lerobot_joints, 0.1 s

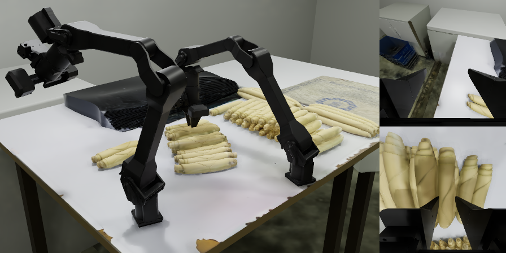R joints 25 126 105 -71 0 -62, 380 -55 57, -3 -1 -100, 100 -5 -3, 33. L joints 36 70 73 -44 0 0, 286 438 277, 61 45 -65, 59 -80 0, 86. Camera -811 461 604, 85 -36 -39, -39 -92 0
{"right_j1.pos": 25.0, "right_j2.pos": 125.9, "right_j3.pos": 105.5, "right_j4.pos": -71.3, "right_j5.pos": 0.0, "right_j6.pos": -62.4, "right_grip.pos": 38, "left_j1.pos": 36.2, "left_j2.pos": 69.9, "left_j3.pos": 73.3, "left_j4.pos": -43.8, "left_j5.pos": 0.0, "left_j6.pos": -0.4, "left_grip.pos": 100}

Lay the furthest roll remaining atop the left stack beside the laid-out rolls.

{"right_j1.pos": 25.0, "right_j2.pos": 126.0, "right_j3.pos": 105.5, "right_j4.pos": -71.3, "right_j5.pos": 0.0, "right_j6.pos": -62.4, "right_grip.pos": 25, "left_j1.pos": 36.2, "left_j2.pos": 69.9, "left_j3.pos": 73.3, "left_j4.pos": -43.8, "left_j5.pos": 0.0, "left_j6.pos": -0.4, "left_grip.pos": 100}
